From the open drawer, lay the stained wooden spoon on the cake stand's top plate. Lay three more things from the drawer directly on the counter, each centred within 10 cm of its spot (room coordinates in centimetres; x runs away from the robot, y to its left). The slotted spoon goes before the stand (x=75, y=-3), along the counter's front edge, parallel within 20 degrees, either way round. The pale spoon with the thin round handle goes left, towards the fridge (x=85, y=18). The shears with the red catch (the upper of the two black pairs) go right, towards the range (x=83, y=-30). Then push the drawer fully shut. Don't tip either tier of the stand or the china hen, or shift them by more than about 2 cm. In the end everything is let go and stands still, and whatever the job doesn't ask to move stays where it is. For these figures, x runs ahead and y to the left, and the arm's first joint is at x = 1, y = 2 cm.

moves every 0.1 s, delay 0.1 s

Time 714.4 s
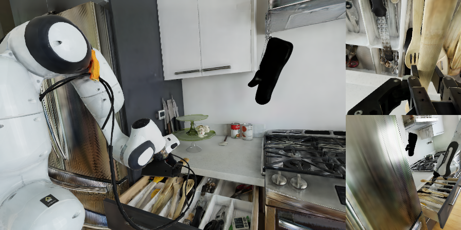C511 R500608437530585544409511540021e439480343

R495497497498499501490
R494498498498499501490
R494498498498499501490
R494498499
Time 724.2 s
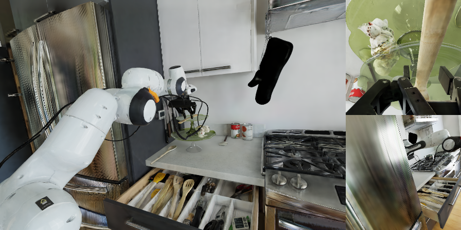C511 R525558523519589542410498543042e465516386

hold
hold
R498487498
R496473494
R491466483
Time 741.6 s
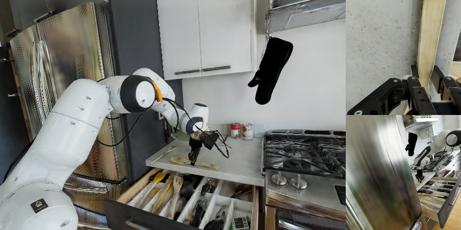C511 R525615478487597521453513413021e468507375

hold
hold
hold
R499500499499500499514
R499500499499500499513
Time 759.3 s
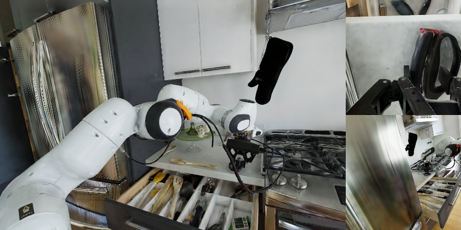C511 R582613458497598521412487546042e488528374

R505510505
R505508504
R505506504
R506504504
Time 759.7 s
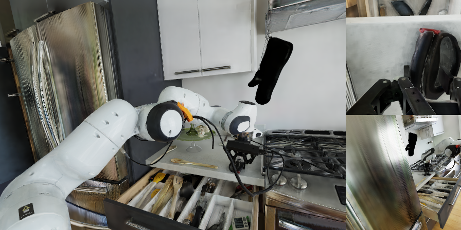C511 R582615458496598521412487546042e489529374

R506503504
R505503504
R504503504
R503503503
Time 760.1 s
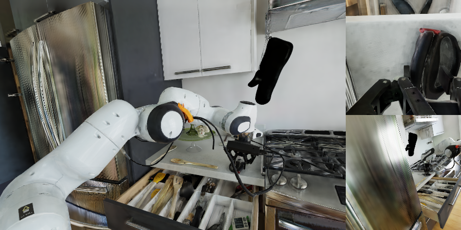C511 R583615459497598521413487547042e489530374

R502502502
R501502501
hold
hold
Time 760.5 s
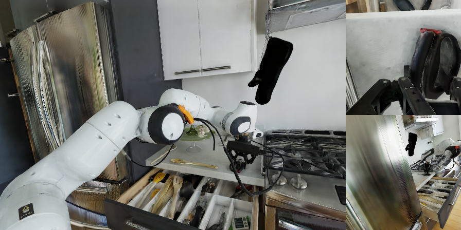C511 R584615460497598522413487548041e489531375

R499502499
R499502499
R499502499
R499502499
R499502499499500500514
R500502498499500500510
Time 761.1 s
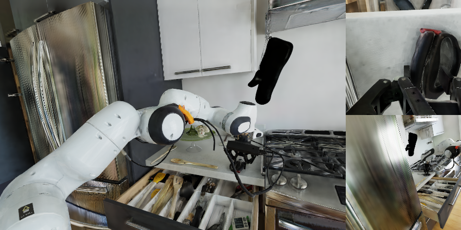C511 R584615460497598522413487548041e489531375

R500502498499500500510
R500501498
R501500497
R501500497
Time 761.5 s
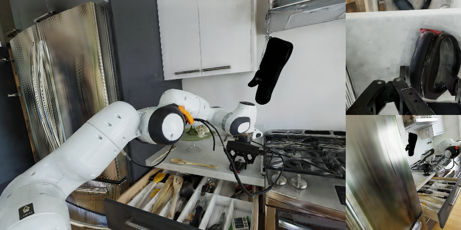C511 R583616460497598521413487548052e489532375

R501500497
R501500498
R500500498
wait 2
R500487497
R501473495
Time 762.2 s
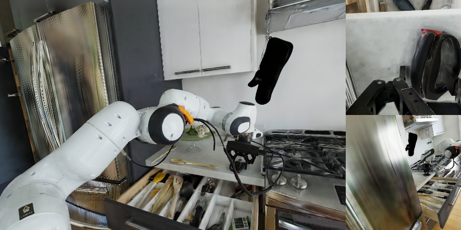C511 R584616460498598521413488548052e489531375

R497456490
R493443485
R482449476499499502460
R472462467499499503460
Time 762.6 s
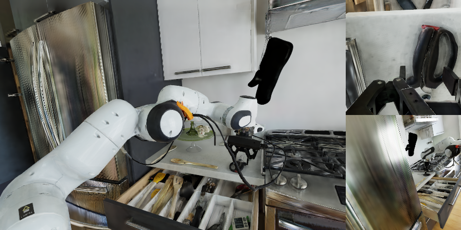C511 R585607458499598521413489548050e488528373

R462481460498499503460
R456494456497498503461
R453501455498497501471
R452502456498496500480
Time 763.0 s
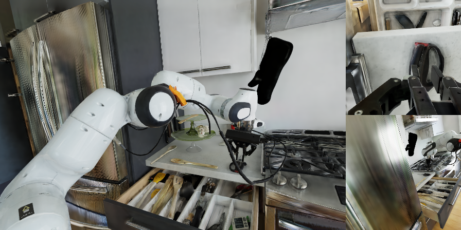C511 R580601449496598517414488550016e484516369

R450502456498496499489
R457499464499496499500
R457498464500496499500
R457499463500496498500
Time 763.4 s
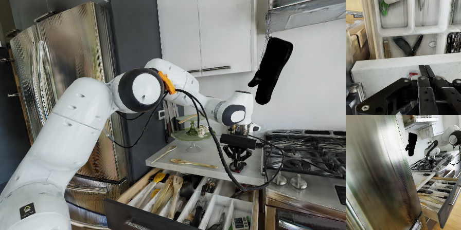C511 R570603438495599514414489549000e477505365

R455500460499497498500
R461499467500497498500
R460498467500496498500
R459498465500496498500
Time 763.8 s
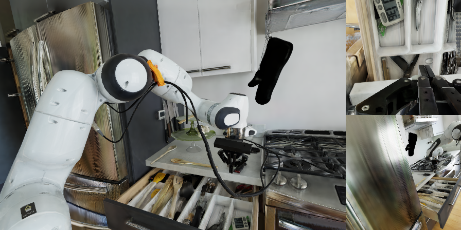C511 R562605429494599511414490549000e471498360

R457499461499496498500
R462498468500496498500
R462498468500496497500
R461498468500496497500
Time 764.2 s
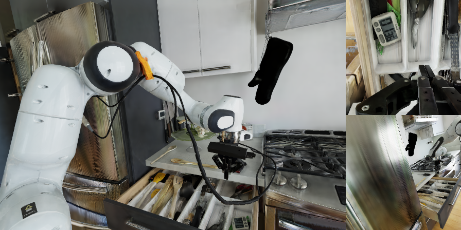C511 R554606419494599508413491549000e465492355

R459500464500496497500
R457500462500496498500
R456500461500496498500
R455499461500496497500
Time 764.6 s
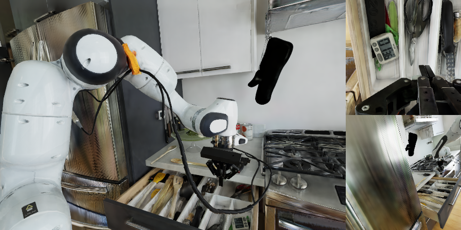C511 R546608409494600505413492548000e459487349

R455499462500496497500
R455499463500496497500
R456499463500497497500
R456499463501497497500
